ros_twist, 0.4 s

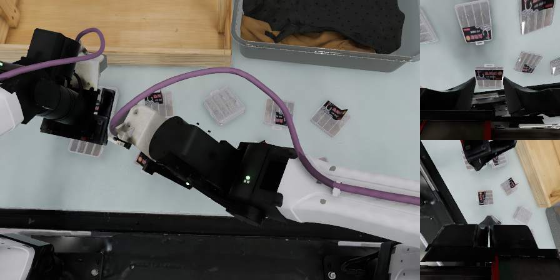R 193 74 138, 47 59 -66, 86 -46 19, 0. L 255 250 79, 27 -5 -96, -20 -98 0, 66. Camera 0 -1 708, 36 1 -93, 1 -100 -1

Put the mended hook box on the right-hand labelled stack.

right_twist: {linear: {x: 0.000, y: 0.000, z: 0.000}, angular: {x: 0.00, y: 0.00, z: 0.00}}
right_gripper: {position: 0.000}
left_twist: {linear: {x: 0.147, y: 0.002, z: 0.011}, angular: {x: 0.01, y: 0.01, z: 0.17}}
left_gripper: {position: 0.053}
